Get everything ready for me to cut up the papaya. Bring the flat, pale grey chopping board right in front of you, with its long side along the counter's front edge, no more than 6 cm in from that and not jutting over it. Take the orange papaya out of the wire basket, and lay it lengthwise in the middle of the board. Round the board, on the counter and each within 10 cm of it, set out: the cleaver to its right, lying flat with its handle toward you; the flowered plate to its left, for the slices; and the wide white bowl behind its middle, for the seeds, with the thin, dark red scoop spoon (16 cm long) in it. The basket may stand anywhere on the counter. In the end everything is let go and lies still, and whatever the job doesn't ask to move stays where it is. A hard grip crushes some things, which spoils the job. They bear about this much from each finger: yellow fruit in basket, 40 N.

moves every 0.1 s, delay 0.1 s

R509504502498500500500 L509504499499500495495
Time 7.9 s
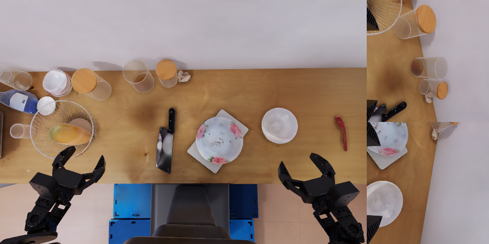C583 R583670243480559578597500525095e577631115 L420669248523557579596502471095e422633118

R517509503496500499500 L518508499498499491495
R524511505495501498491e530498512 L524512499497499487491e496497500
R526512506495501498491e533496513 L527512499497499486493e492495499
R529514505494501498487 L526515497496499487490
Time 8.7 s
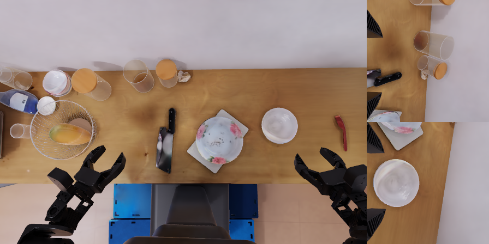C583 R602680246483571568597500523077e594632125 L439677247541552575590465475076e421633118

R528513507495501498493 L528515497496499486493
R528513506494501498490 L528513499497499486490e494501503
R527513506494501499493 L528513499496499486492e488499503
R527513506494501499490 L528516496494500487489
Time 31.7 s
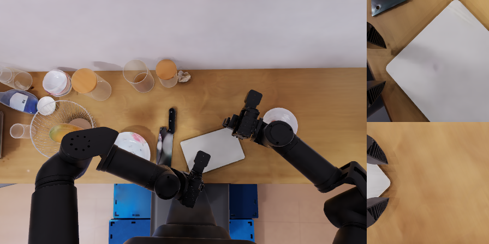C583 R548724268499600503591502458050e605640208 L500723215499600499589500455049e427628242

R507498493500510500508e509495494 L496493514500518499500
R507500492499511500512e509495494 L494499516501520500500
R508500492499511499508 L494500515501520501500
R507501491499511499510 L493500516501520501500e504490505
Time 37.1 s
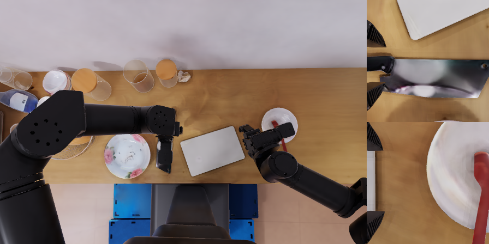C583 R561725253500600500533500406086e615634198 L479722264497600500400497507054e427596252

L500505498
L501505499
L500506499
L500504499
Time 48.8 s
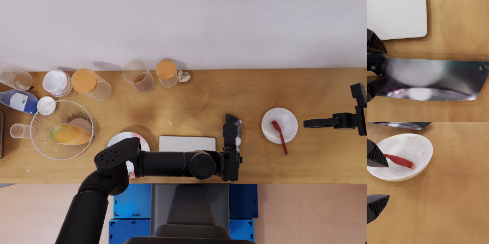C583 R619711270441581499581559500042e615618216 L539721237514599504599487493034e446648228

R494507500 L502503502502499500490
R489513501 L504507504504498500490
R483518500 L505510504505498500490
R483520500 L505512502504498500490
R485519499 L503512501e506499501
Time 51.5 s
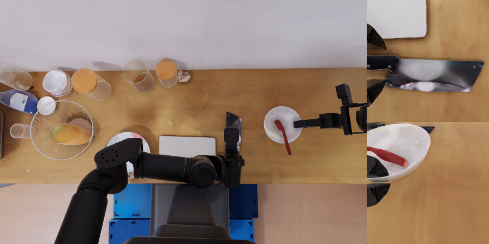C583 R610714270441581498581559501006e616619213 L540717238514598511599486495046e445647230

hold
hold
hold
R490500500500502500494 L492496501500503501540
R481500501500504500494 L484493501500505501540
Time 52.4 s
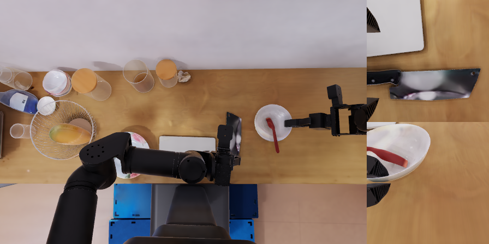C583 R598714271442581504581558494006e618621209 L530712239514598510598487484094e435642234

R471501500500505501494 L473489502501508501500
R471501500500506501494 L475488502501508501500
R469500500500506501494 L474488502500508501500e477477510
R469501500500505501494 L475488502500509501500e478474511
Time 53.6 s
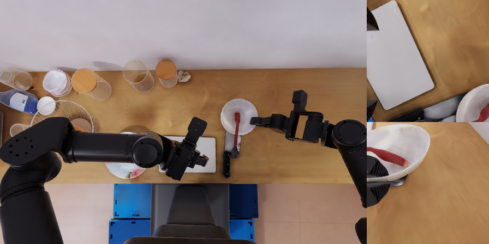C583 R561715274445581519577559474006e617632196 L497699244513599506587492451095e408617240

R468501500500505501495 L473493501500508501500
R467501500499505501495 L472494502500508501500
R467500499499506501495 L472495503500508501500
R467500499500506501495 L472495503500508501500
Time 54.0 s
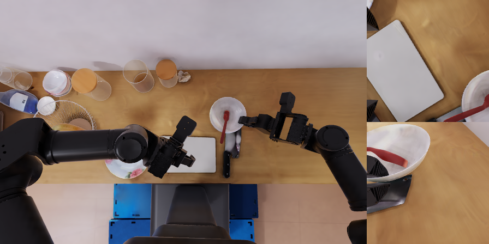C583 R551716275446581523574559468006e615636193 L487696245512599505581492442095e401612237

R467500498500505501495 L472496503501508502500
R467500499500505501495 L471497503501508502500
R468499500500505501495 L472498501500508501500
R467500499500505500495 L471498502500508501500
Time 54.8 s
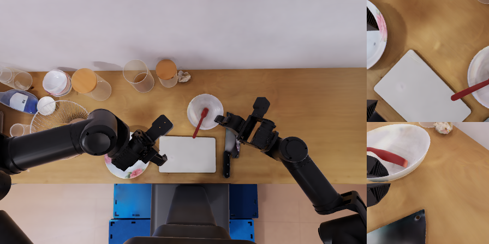C583 R527716277451581532568559456006e603649189 L465694248510599503567496425095e389605229

R468500499500505501495 L473501501500508501500
R468500499500505501495 L472500502500508501500
R467500498500505501495 L472500502500507501500
R467501498499505501495 L472499503500507501500
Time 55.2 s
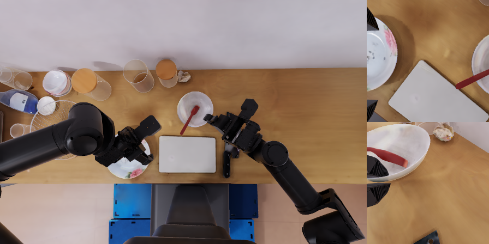C583 R516717279453581536565559451006e594655189 L454695250509600502558496419095e384604224

R477509498499503501495 L472500501500508501500
R488517498e484508496 L472500501500508502500
R498517499e490505496 L472500500500508502500
R498511498 L473500501500508501500
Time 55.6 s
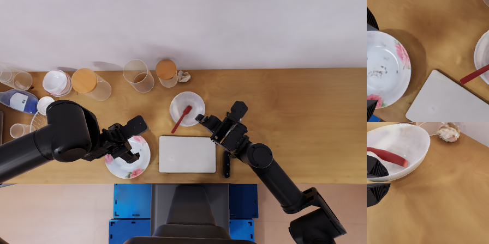C583 R509722278454581537563559449006e588658188 L442695251508600501548497413095e379602218

R499505500 L473499501500507501500
R499502499 L472500500500507501500
R500501499500500499531 L472500499500508501500
R500501499500500499530 L473501499500508501500
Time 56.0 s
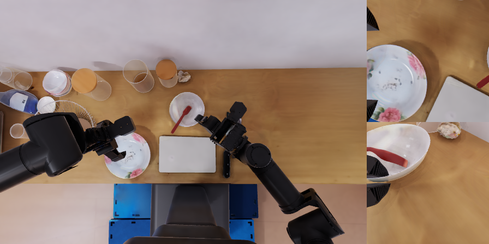C583 R510722279454580537563559449010e588659188 L431694253507600501539498408095e375599210

R505491494500500500525 L473501499500508501500
R510482490500500500510 L472501499499507502500
R516478489 L472501498499507502500
R517478490 L473501500500507501500
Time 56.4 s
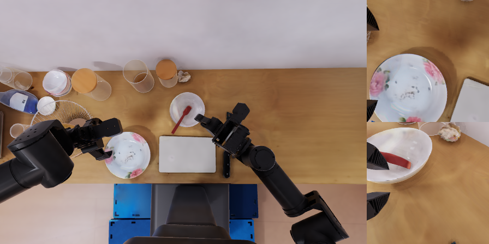C583 R512716276453580537563560450035e592657185 L420694255505600501528499404095e371597200

R520480492500498500500 L472502499500507501500
R522482493500497500500 L471502500499507501500
R525486496500496499500 L471502500499507501500
R525488497500494499500 L470502501500507501500
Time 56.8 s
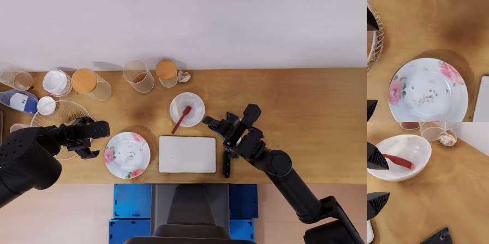C583 R520709272452580535564560452035e600653183 L409694256504600500516500401095e369597192

R527489500500494499500 L471503501500507501500
R528489501500494499500 L470503501500506501500
R529490501500494499500 L470504501499507501500
R529491501500494499500e516485503 L470505500499507502500
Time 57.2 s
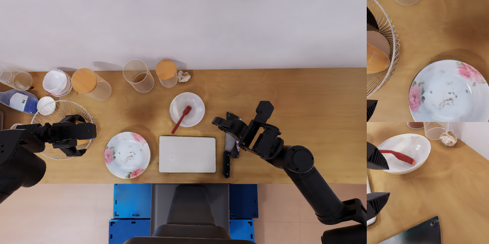C583 R530704271449580530569560458035e608646184 L398695257503600500505500400095e368597186

R529490501500494499500e514485503 L470506501500507502500
R528490501500494500500 L471506501500507501500
R529490502500494499500 L470507501500506501500
R528491501500494499500 L471508501500506501500
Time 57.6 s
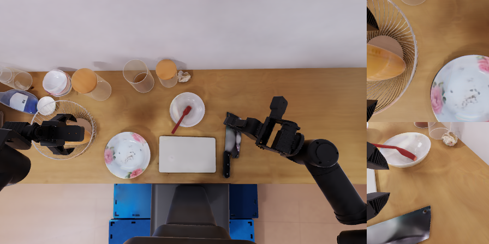C583 R541700271446580525572559465035e614640185 L387697259502600500494501400095e368597183

R518495502501497499500 L482506500500504501500
R516496501500498499500 L485506500499503501500
R515495499500496500500 L486506500499504501500
R517495501500497499500 L484507500500504501500
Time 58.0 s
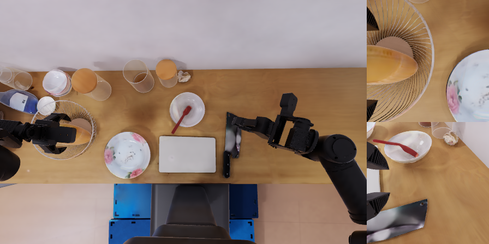C583 R547697270445580522574560470035e617635187 L380699260501600500488500401095e368597184

R513497501500498499500 L489506500500503501500
R510497500 L491505499499502501500
R509497500500498500500 L493505499499502501500
R507498500 L493505499500502500500
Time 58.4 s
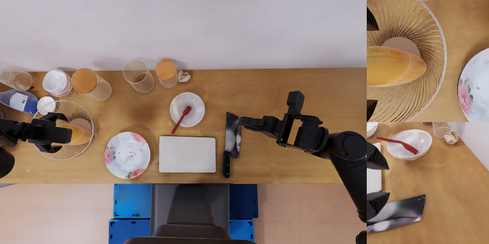C583 R551696270444580521575560472035e619632188 L376700260500600501484500401095e368597185

R507499501 L494504499
R506499500500499499500 L494504499499502501500
R507498500 L495504499
R507498500500499500500 L495504499
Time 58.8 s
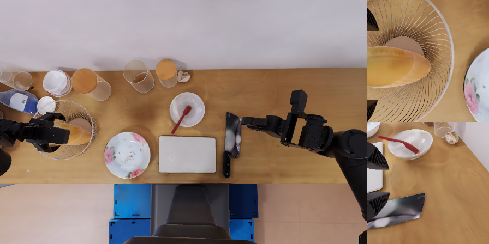C583 R553695271444581520576559473035e620631188 L374701261500600501482501402095e368598185

R505499500 L496504498
R503500500 L499503498
L500502498
L500501499
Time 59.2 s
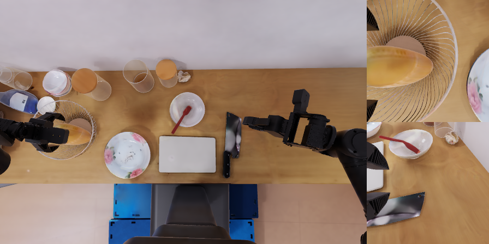C583 R555695271444580520576560473035e620630188 L373702261500600500482500402095e368598186

L500502499
L500502499
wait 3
L495506498500499500500
L490511497500497500500
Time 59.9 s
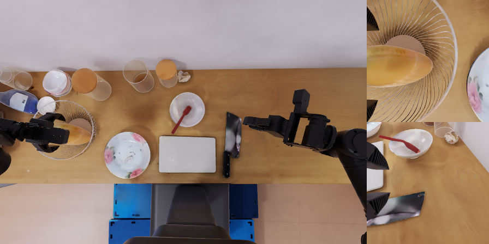C583 R555695270444580520576559473035e620630188 L372703261500600501482500402095e368598187

L493517496500497500500
L498520498
L500521498
L499521499
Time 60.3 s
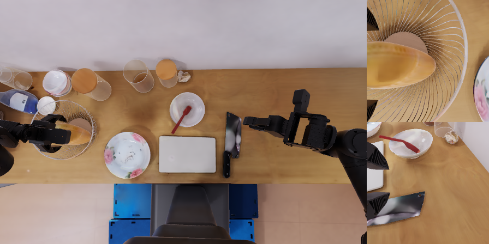C583 R555695270444580520576559473035e620630188 L371710260500600501484501401095e369599190

L499521499
L499522498
L499522498
L500521498
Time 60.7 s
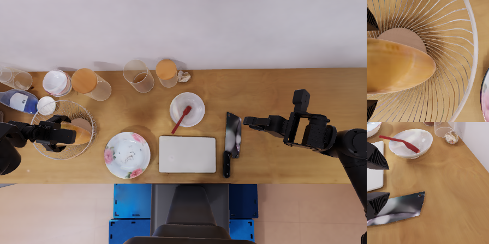C583 R555695270444580520576559473035e620630188 L370719260500600501485501401095e370601195

L500520498
L500519498
L500515498
L500511498
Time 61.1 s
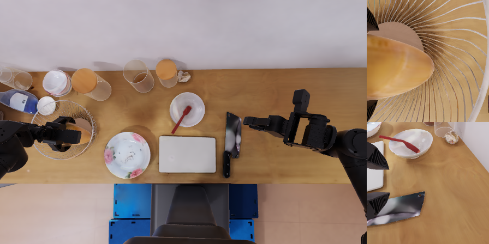C583 R555695270444580520576559473035e620630188 L371726260499600501485501401095e371603199

L499505499499500500472
L500501499499500500472
L500500500500500500475
L500500500500500500484
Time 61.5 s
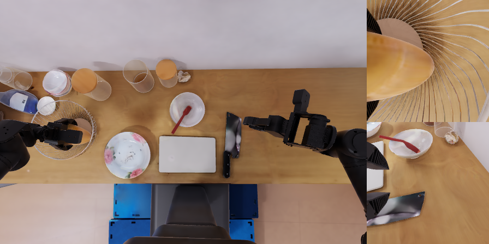C583 R555695270444580520576559473035e620630188 L370727260499600500484500401083e371603200

L500500500500500500484
L501500500500500500484
L501488500
L500475500
L500457503
L500445508
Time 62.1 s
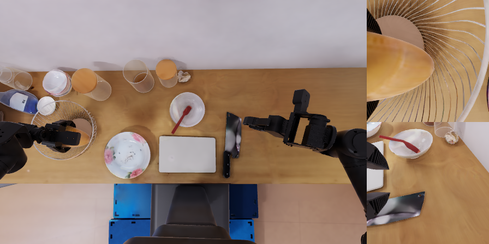C583 R555695270444580520576559473035e620630188 L370719257499600497484497401083e370601194

L502440510503499499490
L502440510503499499490
L501449509503500500490
L501459508503500500490
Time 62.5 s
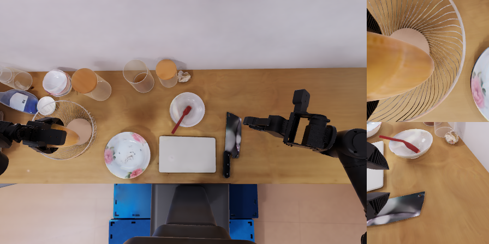C583 R555695270444580520576559473035e620630188 L370698258499600498485498401083e368597184

L501477506
L501489506e500494499
L501496504e500495501
L501497503
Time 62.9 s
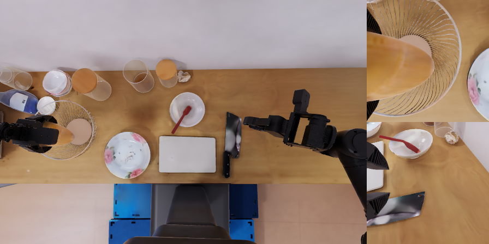C583 R555695270444580520576559473035e620630188 L370693259499600499485499401083e367596181

L501498502
L500497504
L500498502
L500498501
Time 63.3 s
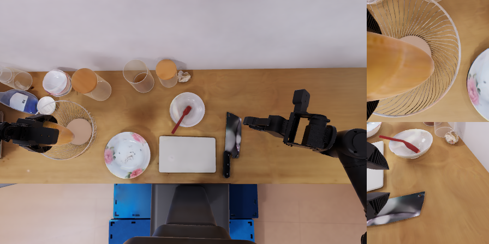C583 R555695270444580520576559473035e620630188 L370692259499600500485499401083e367596181

hold
hold
hold
hold
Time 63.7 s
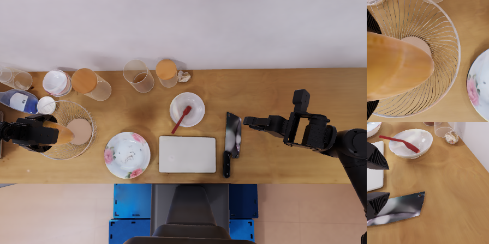C583 R555695270444580520576559473035e620630188 L371692260499600500485500401083e367596180

L509499499503500499490
L519498498505499498490
L527498496505500497490
L530498496506500496490
L531498495506499496490
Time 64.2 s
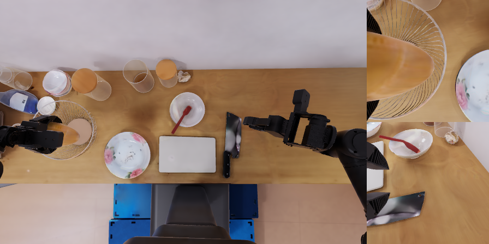C583 R555695270444580520576559473035e620630188 L379691259503600508486509401083e367595176

L531499494506499496490
L532499495506500496490
L531499494506500496490
L531498494505499496490
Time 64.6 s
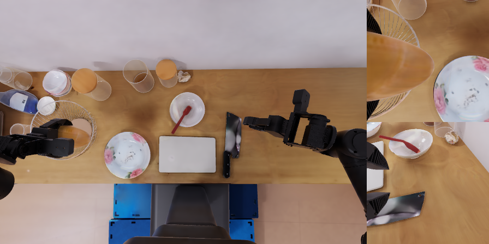C583 R555695270444580520576559473035e620630188 L391690257509598518489519402083e368594171

L531499494504499497490e501493495
L532499495504500497490e500493498
L532498494503500497490
L531498494503499497490
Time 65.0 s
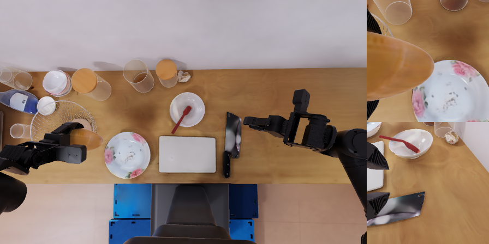C583 R555695270444580520576559473035e620630188 L403689255513596523492524403083e368592168

L532499495503500496490
L532500494501500496490
L531500495501500497490
L533499496501500497490
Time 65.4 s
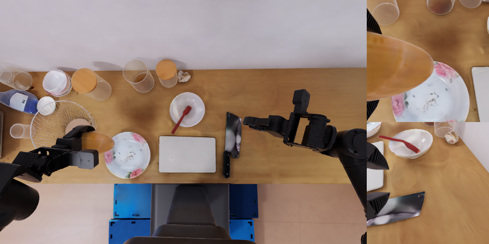C583 R555695270444580520576559473035e620630188 L414689253516595526495527404083e368593169

L534499495500500497490
L533499496500501497490
L533499496499501497490
L533500496499500497490
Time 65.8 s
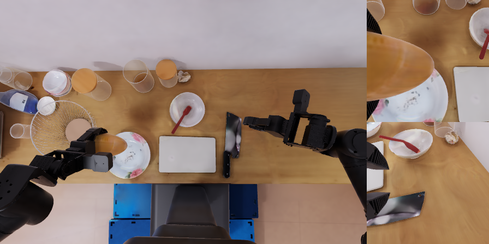C583 R555695270444580520576559473035e620630188 L427688251520595525497526404083e367595175

L534500496499501497490
L533500495498501497490
L532500496498501498490
L532500497498501498490
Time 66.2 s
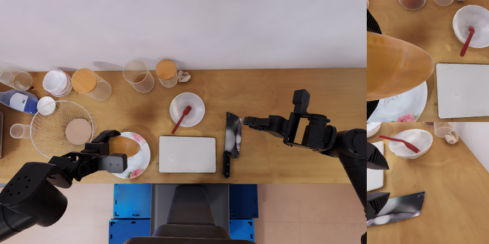C583 R555695270444580520576559473035e620630188 L440689248523595522499523403083e368598187

L533501497498501498490
L532502498499500499490
L532503498499500500490
L532504497498501500490e513520538
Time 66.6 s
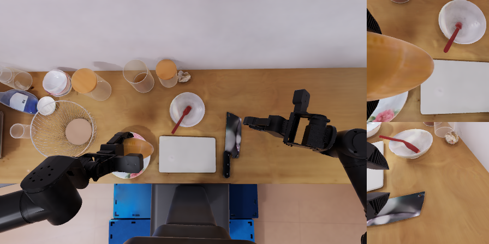C583 R555695270444580520576559473035e620630188 L451690246523595519500520402083e372602200

L531506498498501500490e516525535
L531509497498500500490
L531510496497500501490
L530511498497499502490
